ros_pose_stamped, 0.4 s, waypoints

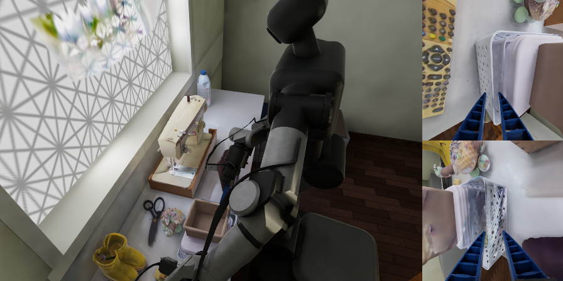R 175 245 63, 6 75 -66, 11 -67 -74, 30. L 136 505 72, 13 -57 -81, 12 -80 58, 20. Camera -15 796 901, 30 -69 -66, -92 -40 0
right_pose: {position: {x: 0.1753, y: 0.2451, z: 0.0632}, orientation: {x: -0.911, y: -0.038, z: -0.049, w: 0.407}}
right_gripper: {position: 0.0296}
left_pose: {position: {x: 0.1361, y: 0.5053, z: 0.0718}, orientation: {x: 0.949, y: 0.078, z: 0.045, w: 0.304}}
left_gripper: {position: 0.0201}

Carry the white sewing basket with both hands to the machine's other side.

right_pose: {position: {x: 0.1826, y: 0.2142, z: 0.1092}, orientation: {x: -0.911, y: -0.033, z: -0.050, w: 0.409}}
left_pose: {position: {x: 0.1318, y: 0.5335, z: 0.1245}, orientation: {x: 0.950, y: 0.078, z: 0.048, w: 0.298}}
left_gripper: {position: 0.0209}
